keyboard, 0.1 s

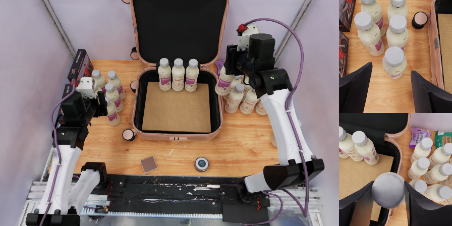R 221 581 564, -17 44 88, 98 -1 19, 40. L -302 714 484, 3 39 92, 100 1 -4, 57. Camera 961, -1 86 51, 100 2 0

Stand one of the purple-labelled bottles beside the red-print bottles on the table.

R> d21 f8 s10 e4 x15 L> x1
